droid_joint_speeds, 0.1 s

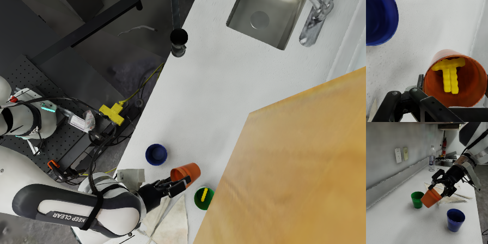R joints 11 7 3 -132 87 142 -26, 560 247 141, 31 73 -61, 38 49 78, 79. Camera 480 344 966, -5 5 -100, 74 68 0

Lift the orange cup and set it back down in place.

[0.00, 0.01, 0.01, 0.05, -0.28, 0.01, -0.92, 0.56]
